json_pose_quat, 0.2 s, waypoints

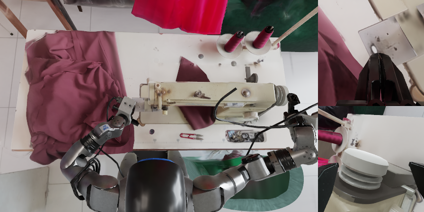R 270 -476 207, 68 -35 -64, -73 -33 -60, 82. L 291 85 12, 59 -33 -74, -44 -90 5, 0. Camera 130 28 859, 20 -6 -98, 0 -100 7
{"right": {"position": [0.270, -0.476, 0.207], "rotation": [0.087, -0.701, 0.574, -0.414], "gripper": 0.082}, "left": {"position": [0.291, 0.085, 0.012], "rotation": [0.105, 0.911, -0.199, 0.346], "gripper": 0.000}}

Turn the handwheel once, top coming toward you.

{"right": {"position": [0.298, -0.479, 0.184], "rotation": [0.075, -0.707, 0.579, -0.400]}, "left": {"position": [0.280, 0.095, -0.004], "rotation": [0.085, 0.923, -0.206, 0.315]}}
